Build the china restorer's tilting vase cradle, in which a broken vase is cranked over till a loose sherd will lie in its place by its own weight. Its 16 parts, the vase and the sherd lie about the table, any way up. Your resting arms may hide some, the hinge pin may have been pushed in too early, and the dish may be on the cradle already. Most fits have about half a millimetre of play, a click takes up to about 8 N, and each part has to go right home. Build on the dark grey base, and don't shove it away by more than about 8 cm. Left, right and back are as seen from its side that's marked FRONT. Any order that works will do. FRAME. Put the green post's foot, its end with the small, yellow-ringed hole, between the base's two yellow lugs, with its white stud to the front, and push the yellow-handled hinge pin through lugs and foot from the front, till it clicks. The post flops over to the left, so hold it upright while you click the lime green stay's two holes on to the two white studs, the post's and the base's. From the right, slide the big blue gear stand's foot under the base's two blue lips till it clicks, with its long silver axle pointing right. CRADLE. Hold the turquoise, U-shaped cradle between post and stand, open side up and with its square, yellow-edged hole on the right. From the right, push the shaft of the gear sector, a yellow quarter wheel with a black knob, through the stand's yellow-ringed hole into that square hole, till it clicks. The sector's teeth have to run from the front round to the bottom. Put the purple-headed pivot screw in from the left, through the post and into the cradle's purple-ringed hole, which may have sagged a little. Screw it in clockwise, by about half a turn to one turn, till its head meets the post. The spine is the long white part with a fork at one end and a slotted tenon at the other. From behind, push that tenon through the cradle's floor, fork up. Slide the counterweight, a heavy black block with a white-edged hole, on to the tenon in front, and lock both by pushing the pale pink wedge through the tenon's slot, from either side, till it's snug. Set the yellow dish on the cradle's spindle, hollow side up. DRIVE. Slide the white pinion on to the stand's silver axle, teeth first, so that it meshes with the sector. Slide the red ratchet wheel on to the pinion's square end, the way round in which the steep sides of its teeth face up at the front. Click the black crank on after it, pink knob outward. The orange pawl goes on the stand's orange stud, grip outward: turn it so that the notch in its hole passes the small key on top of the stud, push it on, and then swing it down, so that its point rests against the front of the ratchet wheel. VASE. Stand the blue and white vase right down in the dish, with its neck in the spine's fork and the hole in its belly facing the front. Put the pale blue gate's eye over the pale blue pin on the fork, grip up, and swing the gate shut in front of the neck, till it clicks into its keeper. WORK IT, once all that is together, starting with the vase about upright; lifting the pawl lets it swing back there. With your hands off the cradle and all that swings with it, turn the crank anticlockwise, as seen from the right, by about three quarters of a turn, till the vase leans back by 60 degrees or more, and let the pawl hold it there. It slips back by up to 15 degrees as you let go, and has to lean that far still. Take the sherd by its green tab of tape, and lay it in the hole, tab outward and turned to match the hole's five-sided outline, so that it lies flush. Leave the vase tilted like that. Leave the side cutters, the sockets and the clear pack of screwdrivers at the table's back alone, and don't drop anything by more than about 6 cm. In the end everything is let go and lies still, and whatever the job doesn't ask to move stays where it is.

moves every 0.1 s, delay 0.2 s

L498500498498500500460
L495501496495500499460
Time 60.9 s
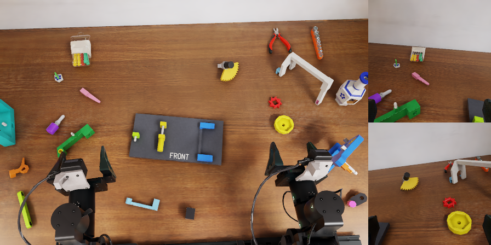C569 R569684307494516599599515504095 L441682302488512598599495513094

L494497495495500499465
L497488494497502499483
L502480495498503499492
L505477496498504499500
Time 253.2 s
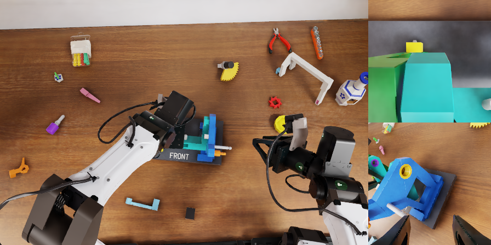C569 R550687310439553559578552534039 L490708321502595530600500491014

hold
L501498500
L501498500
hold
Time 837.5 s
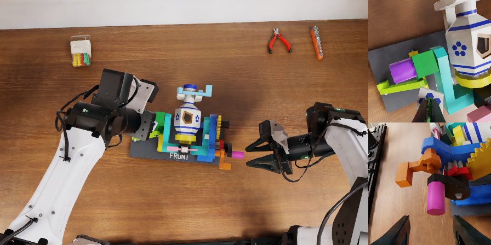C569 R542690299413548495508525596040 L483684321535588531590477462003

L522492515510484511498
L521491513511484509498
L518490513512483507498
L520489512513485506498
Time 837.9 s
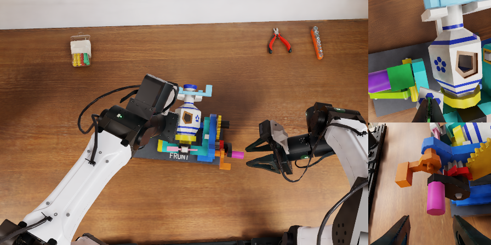C569 R542690299413548495508525596040 L492684322522589539595489471003

L517489512512486505498
L512493513511488504498
L509495513510489503498
L507498512508491502498
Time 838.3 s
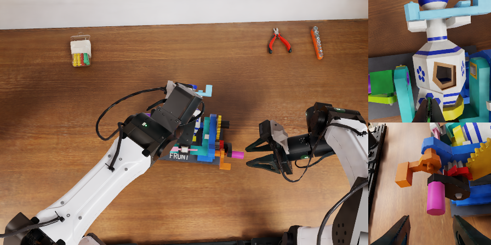C569 R542690299413548495508526596040 L500683322514586549598496479003

L505500510506493502498
L505502508506494503498
L505504507505494503498
L506506506505495503498
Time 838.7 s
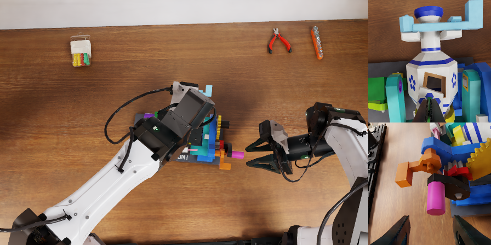C569 R542690299413548495508526596040 L503682324512583555599497484003

L503507506504495503498
L500507504503495504498
L497508503501496504498
L496509503501497504498
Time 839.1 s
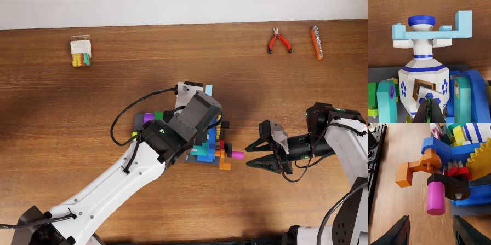C569 R542690299413548495508526596040 L506681325511580559599496486003

L496508503501497504498
L496508503500497504498
L497507502500498504498
L498505501
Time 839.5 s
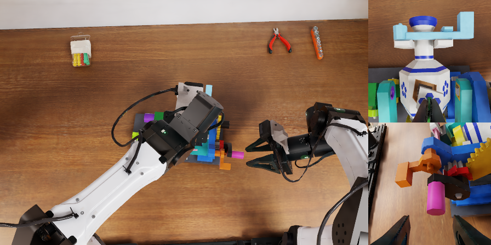C569 R542690299413548495508526596040 L505682325510580560599497488003

hold
hold
hold
hold
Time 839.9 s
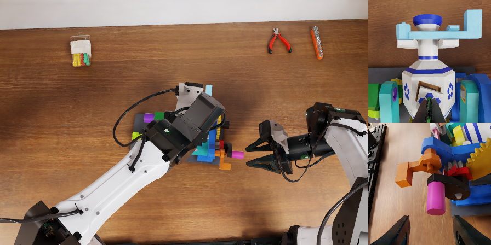C569 R542690299413548495508526596040 L505683326507580560599500489003

hold
R511489511497502500500
R522479523494505499500
R516482534492507498500
R504490535488506497500
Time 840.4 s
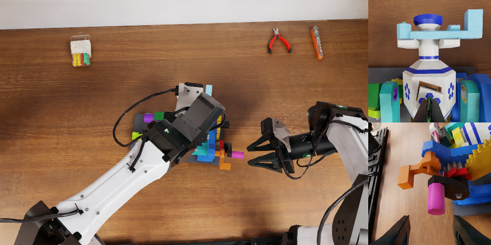C569 R544687301412547494511531595040 L505683326506580560599500489003

R495501525480506498460
R490507517475506499460
R489512509473507499486
R488513507473507499500
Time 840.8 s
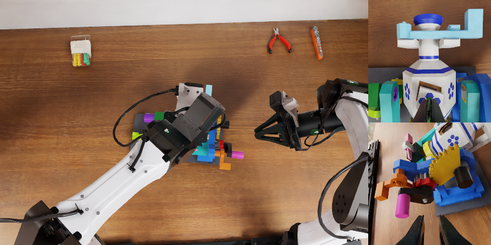C569 R547683313412548496518541589007 L505683326506580560599500489003

R488514505473506499500
R488515505474506499500
R488517504474506499500
R487518504474506499500
